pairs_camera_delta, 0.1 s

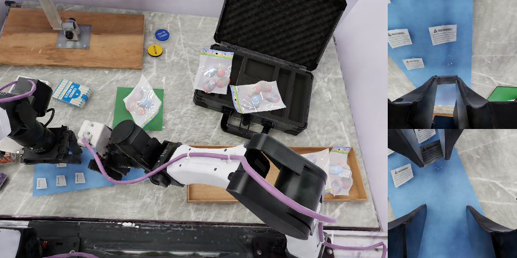R -232 81 696, -86 3 50, 21 -88 42, 52. L -301 69 670, -3 43 90, -4 -90 43, 26. Camera 707, 9 -40 -91

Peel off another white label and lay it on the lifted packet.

R: position x=+5 y=+8 z=+11 rotation rx=-1.2 ry=+2.5 rz=-0.7 grip=-1 | L: position x=+2 y=-10 z=-9 rotation rx=+1.0 ry=+0.8 rz=+0.1 grip=-6
